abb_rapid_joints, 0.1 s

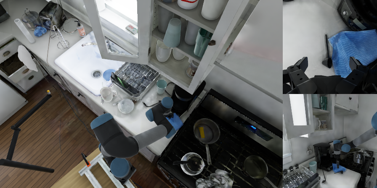R joints -195 -83 120 -126 -92 -54, 481 1 103, -2 -2 -100, 62 -78 1, 85. Camera 3 -178 1457, 35 29 -89, 64 -76 0
MoveAbsJ [-195.2,-82.9,119.7,-126.2,-91.6,-53.9], vmax, fine, tool0;
g_MoveTo 84.9;

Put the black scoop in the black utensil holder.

MoveAbsJ [-194.5,-80.3,120.5,-129.2,-91.8,-59.6], vmax, fine, tool0;
